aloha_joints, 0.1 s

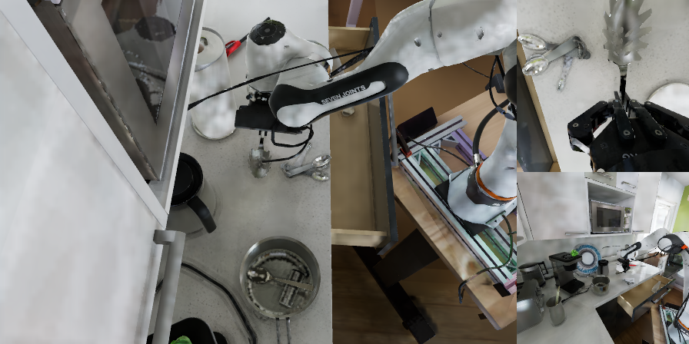R joints -29 17 -14 -111 7 129 79, 411 463 56, 0 3 -100, 59 81 2, 10. Camera -79 734 948, 39 -20 -90, -48 -88 -1
[-0.507, 0.301, -0.241, -1.932, 0.128, 2.247, 1.375, 0.12]

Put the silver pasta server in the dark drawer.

[-0.502, 0.297, -0.248, -1.917, 0.105, 2.205, 1.390, 0.00]
